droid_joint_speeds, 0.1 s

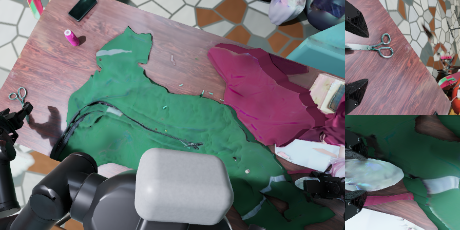R joints 1 -59 7 -60 43 -38 58, 273 -586 23, -1 0 -100, 95 31 0, 54. L joints 49 21 56 -98 51 34 -5, 117 734 113, 53 47 -71, 66 -75 0, 79. Camera 137 23 1185, 17 7 -98, 37 -93 0

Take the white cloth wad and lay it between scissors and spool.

[0.54, -0.25, -0.44, -0.58, -0.39, 0.19, 0.29, 0.85, 0.00, 0.00, 0.00, 0.00, 0.00, 0.00, 0.00, 0.14]
